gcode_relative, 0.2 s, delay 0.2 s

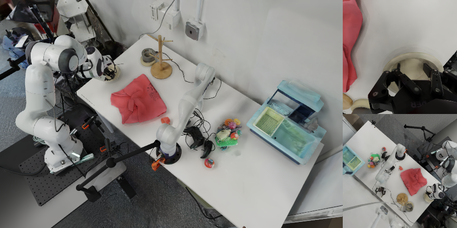R 476 352 19, 16 9 -98, -49 87 -1, 66. Camera 194 -710 1355, 29 35 -89, 77 -64 0

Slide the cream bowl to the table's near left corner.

G91 G1 X-27.8 Y-7.9 Z-0.4 A-0.4 B0.8 C-0.8 S66.0
